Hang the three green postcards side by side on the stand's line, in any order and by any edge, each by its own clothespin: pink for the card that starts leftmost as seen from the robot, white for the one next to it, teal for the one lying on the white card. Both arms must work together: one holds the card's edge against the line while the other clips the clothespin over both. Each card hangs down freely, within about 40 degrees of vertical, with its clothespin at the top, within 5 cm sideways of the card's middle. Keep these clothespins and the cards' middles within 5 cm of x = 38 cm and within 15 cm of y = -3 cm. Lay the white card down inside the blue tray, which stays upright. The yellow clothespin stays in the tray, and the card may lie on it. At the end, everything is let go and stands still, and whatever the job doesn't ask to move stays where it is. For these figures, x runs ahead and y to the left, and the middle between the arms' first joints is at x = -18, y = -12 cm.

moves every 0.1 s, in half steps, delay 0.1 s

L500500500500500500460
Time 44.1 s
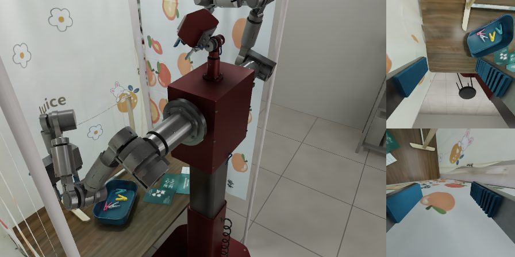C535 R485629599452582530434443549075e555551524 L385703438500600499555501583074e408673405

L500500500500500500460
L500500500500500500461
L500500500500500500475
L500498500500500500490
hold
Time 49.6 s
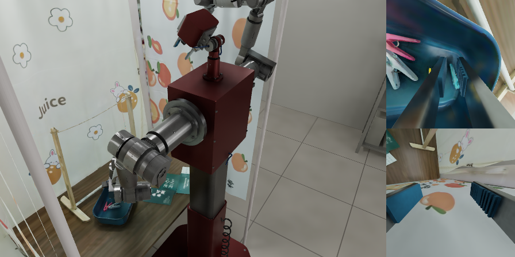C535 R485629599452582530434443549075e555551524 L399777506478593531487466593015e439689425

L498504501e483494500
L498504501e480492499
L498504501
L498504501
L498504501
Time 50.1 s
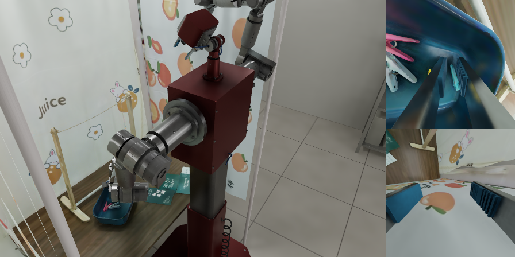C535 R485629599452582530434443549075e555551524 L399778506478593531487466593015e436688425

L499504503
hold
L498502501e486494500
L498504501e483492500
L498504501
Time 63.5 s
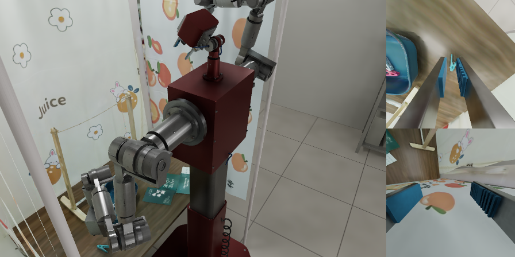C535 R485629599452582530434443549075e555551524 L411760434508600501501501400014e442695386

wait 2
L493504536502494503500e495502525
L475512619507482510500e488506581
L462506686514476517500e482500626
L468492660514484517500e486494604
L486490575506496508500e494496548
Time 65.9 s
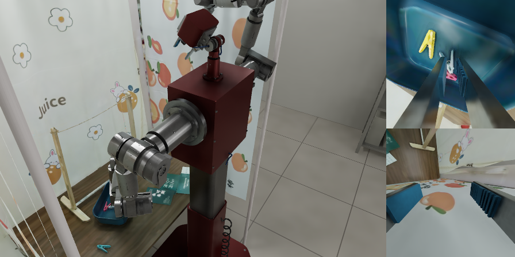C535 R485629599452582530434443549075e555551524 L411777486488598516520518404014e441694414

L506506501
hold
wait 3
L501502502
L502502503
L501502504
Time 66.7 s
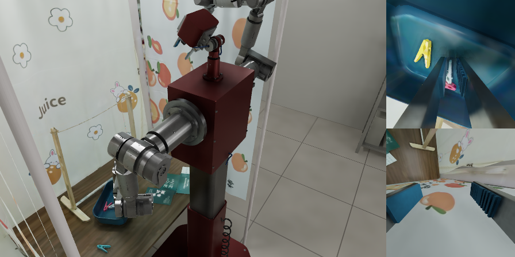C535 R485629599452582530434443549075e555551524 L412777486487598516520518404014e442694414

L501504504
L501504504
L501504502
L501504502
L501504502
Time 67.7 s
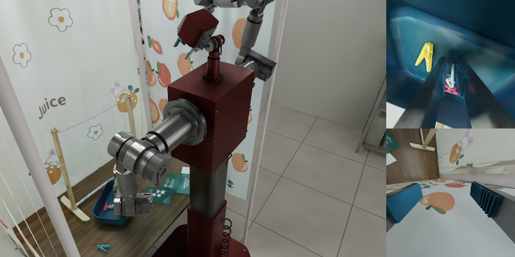C535 R485629599452582530434443549075e555551524 L412779488487598516520518404014e440693415

L500506500
L500504500
L498504501
L498504501
L499504503
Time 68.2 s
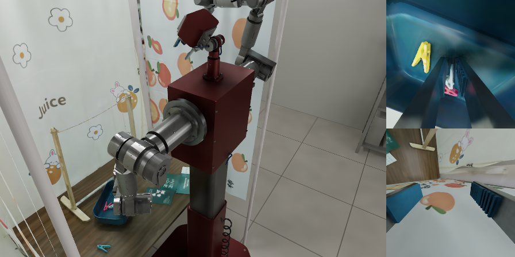C535 R485629599452582530434443549075e555551524 L412781488487598516519518404014e440693415

L501506502
L500506500
L498504501e490496500
L499504503e488496501
L499504503
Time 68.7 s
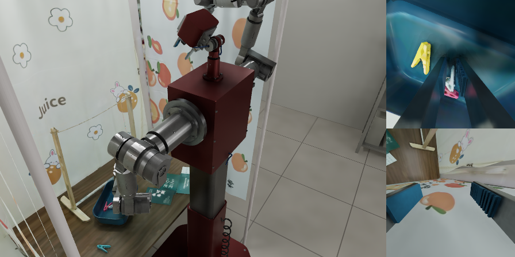C535 R485629599452582530434443549075e555551524 L412782489487598516520519404014e439692416

L500506500
L500504500
L500504500
L499506503
L500500500
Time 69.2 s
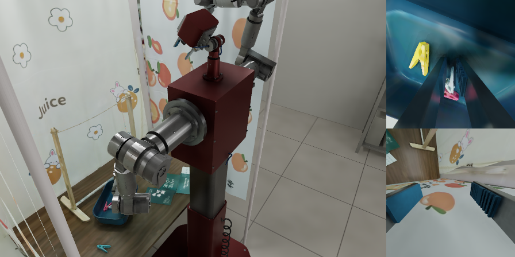C535 R485629599452582530434443549075e555551524 L411783489487598516519519404014e439692416

L500500500
hold
hold
hold
L500498500
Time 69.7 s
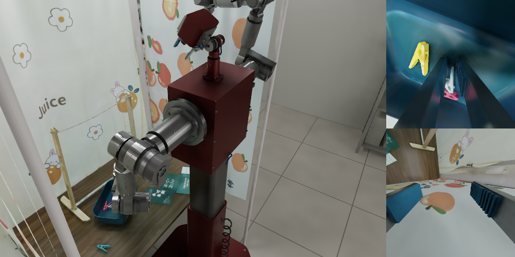C535 R485629599452582530434443549075e555551524 L411783489487598516519519404014e439692416

L500494500
L500496500500502500500
L497498499498506501500
L494498499
L493498500
L494500499500500500486
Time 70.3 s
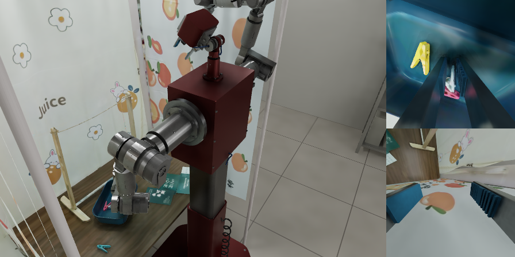C535 R485629599452582530434443549075e555551524 L411782489487598516517518403014e438692416

L497500499500500500486
hold
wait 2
L500494500
L500488500
L505448494
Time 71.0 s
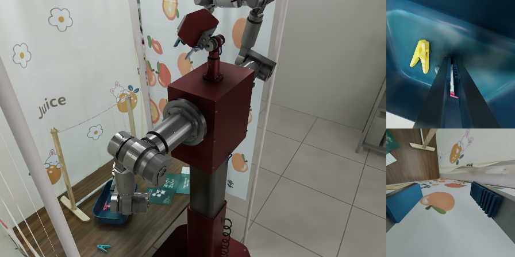C535 R485629599452582530434443549075e555551524 L410781489487598516517518403004e437692415

L508408490
L511398488
L510398486
L504442492
L502486496
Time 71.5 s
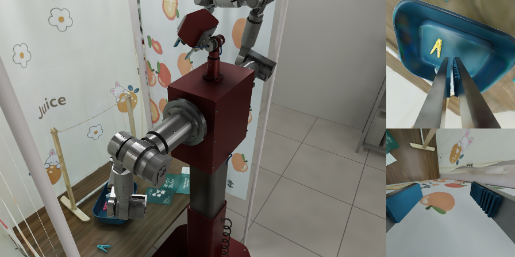C535 R485629599452582530434443549075e555551524 L412758486487598516517519403004e436692411

hold
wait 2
L502502489498502501497e502502492
L510508462494512499497e508508473
L519512429491524497497e514514449
L526512400488532496497e519516429
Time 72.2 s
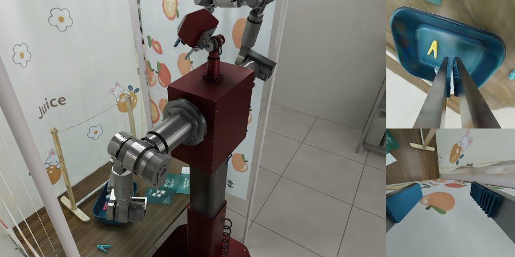C535 R485629599452582530434443549075e555551524 L414759479489598514508515401004e437693406

L530508385487538495497e522514419
L531504382486538493497e522508419
L529498390487536495497e520504426
L525494413491530497497e517500440
L516496448493518497497e511500463
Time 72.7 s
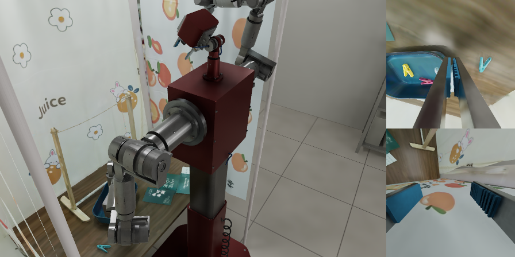C535 R485629599452582530434443549075e555551524 L422759451496600506474504403004e442696389

L505500479497506499497e504500488
L499500496
hold
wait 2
L502508496500504500497e507502495
L503526486501512502497e526504482
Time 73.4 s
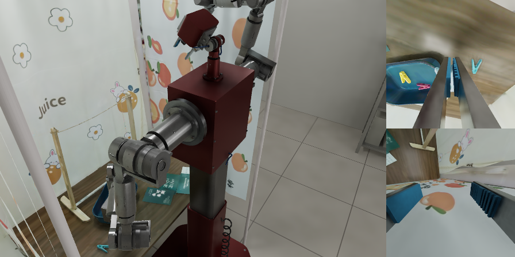C535 R485629599452582530434443549075e555551524 L423760448497600504470503405004e445696384

L505544475502522506497e549506469
L508554463501528509497e561506461
L509550460498526508497e557502463
L506532469497516507497e537500477
L504512488499506503497e517500489
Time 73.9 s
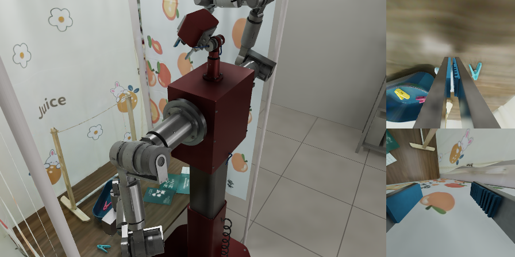C535 R485629599452582530434443549075e555551524 L424771440491599505451500413003e454696378

L501502497
hold
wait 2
L500512500
L500524500
L500528500
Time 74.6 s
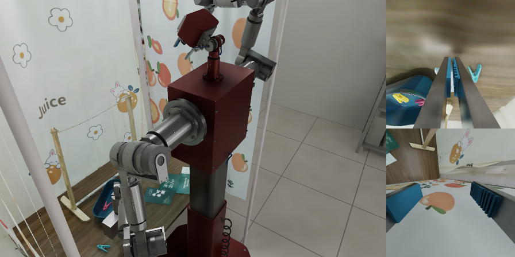C535 R485629599452582530434443549075e555551524 L424774439491599505451500413003e456696377

L500528500
L500528500
L500522500
L500520500
L500520500
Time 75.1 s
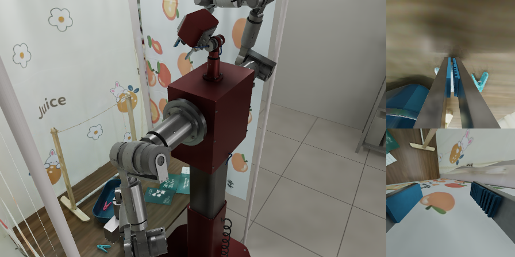C535 R485629599452582530434443549075e555551524 L424781439491599505451500413003e456697377

L500514500
L501508502
L500504500500500500514
L500502500500500500511
hold
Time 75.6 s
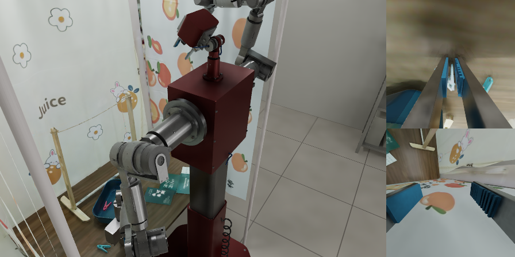C535 R485629599452582530434443549075e555551524 L424783439491599505450500413015e457697377

hold
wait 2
L500482500
L500464500
L500442500
L499426498
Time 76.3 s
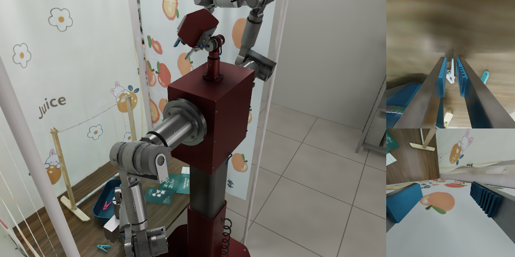C535 R485629599452582530434443549075e555551524 L424775440491599506451501413014e456697377

L500422500
L500424500
L500456500
L500488500
hold
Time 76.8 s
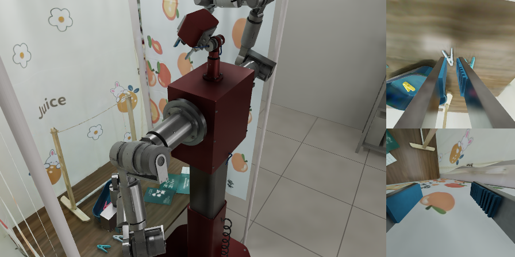C535 R485629599452582530434443549075e555551524 L424761440491599506451501413014e454697378

hold
L498502504500498500500e497500502
L492502517499494503500e483500511
L486502533502488506500e467500520
L480502542501484509500e458498527
L473500545501484512500e449496532
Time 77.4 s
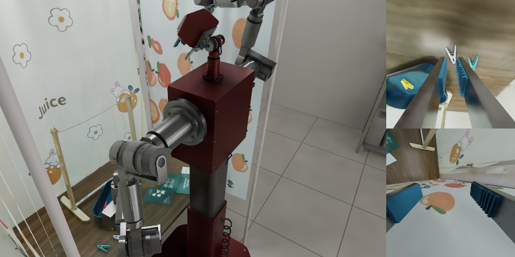C535 R485629599452582530434443549075e555551524 L422762445487599505459499409014e449696381

L470498545501484512500e449494532
L470498537501484512500e453492530
L476498529502488511500e464492522
L482498517503494508500e477494513
L493498507e490498507
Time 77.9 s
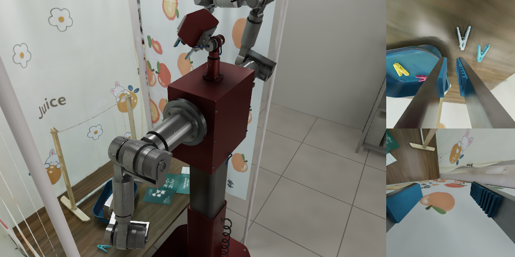C535 R485629599452582530434443549075e555551524 L416762454478597504471497404014e440695387

hold
hold
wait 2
L497500502500496500500e499500506
L491500511504484499500e501502512
L483500524511470498500e504502519
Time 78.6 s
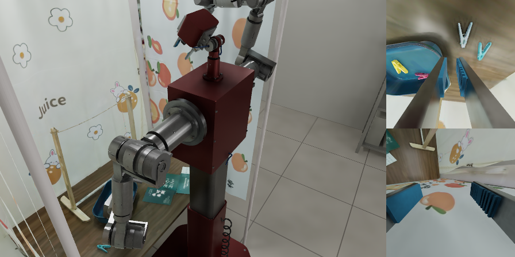C535 R485629599452582530434443549075e555551524 L414762454477597504475498403014e439695389

L474500532515458497500e505504525
L468498541518448498500e505504533
L465498548521442495500e507504539
L464498551524436493500e508502540
L466498550525432490500e509500542
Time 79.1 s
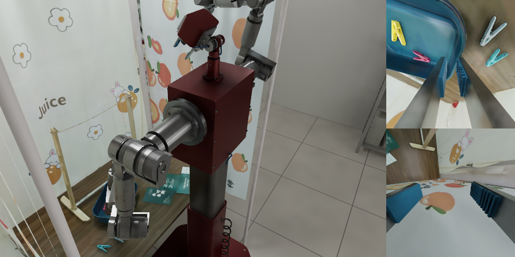C535 R485629599452582530434443549075e555551524 L406762465477597509526515405014e440695397

L468498549524432489500e508500543
L472498548523436487500e508498543
L477498545520440486500e508498540
L484498540518446488500e508496536
L488498532517456489500e508498529
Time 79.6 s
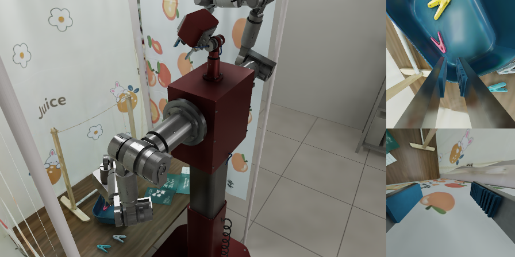C535 R485629599452582530434443549075e555551524 L399762477481597516576525440014e442695407

L492500524513468491500e506498520
L496500515505480494500e502498513
L499500506501494497500e500498507
hold
hold
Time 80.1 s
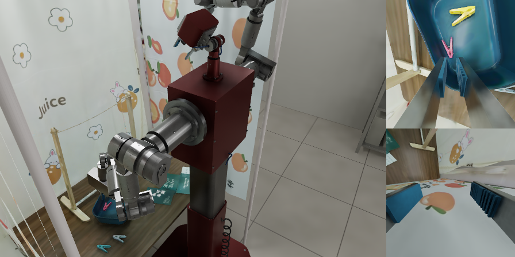C535 R485629599452582530434443549075e555551524 L398761481482597519585525454014e443694411

hold
hold
L502506511e497498502
L509526535502502499500e485492513
L514546556503504501500e471486522
L515560558e464480529
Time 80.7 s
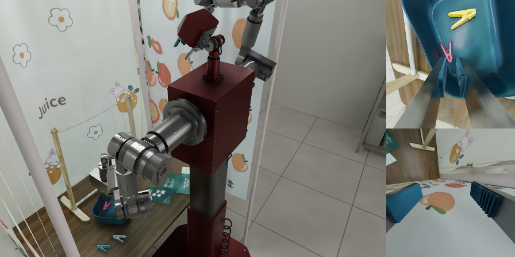C535 R485629599452582530434443549075e555551524 L400767487483597520585524454014e440693414

L507562546e462476533
L498552528e467478530
L495532513498502501500e479484519
L498512504e491492508
hold
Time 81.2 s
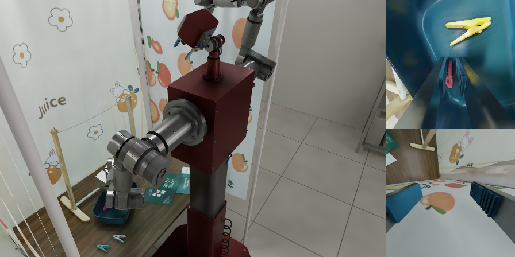C535 R485629599452582530434443549075e555551524 L400779493483597519585524452014e434689419

hold
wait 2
L498502501
L497504502
L497504502
hold
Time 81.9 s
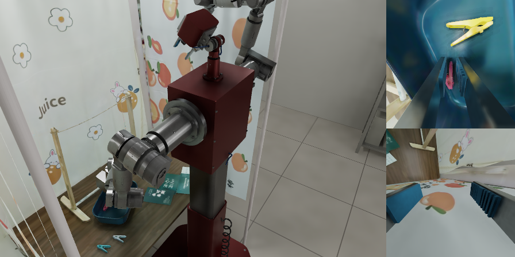C535 R485629599452582530434443549075e555551524 L400779493483597519584524452014e433688420

L498502501
L498504501
L499504503
L501504502
L500504500
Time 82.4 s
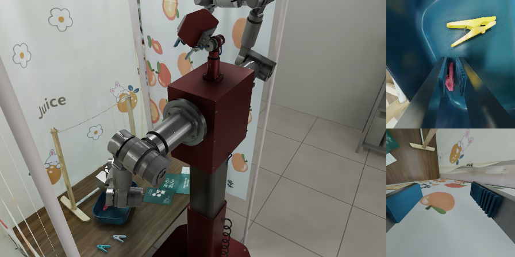C535 R485629599452582530434443549075e555551524 L400780494483597519584524452014e433688421

L498504501
L498504501
hold
L498504501
L498504501
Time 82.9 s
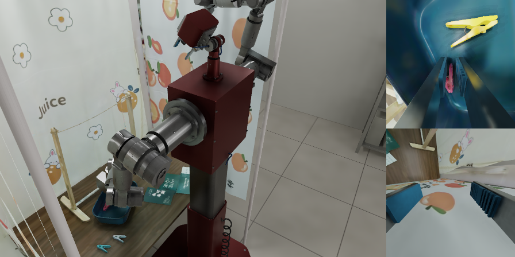C535 R485629599452582530434443549075e555551524 L400781494483597519584524452014e433688421

L499504503
Le490496500
L500504500e490496500
L499504503
L498504501
